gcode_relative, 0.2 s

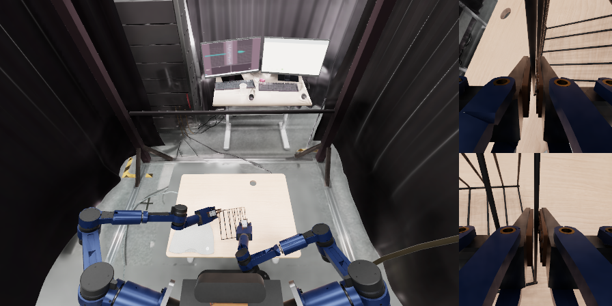R 424 -79 115, 74 -10 -66, -4 -99 11, 4. L 481 81 140, 54 -54 -65, -84 -30 -46, 4. Camera -90 -15 1304, 67 2 -75, 1 -100 -2

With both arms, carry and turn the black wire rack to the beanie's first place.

T1 G91 G1 X-9.5 Y-2.9 Z-0.8 A0.0 B0.0 C-1.2 S0.0
T2 G91 G1 X-4.9 Y-3.7 Z0.1 A0.0 B-0.1 C-1.4 S0.0
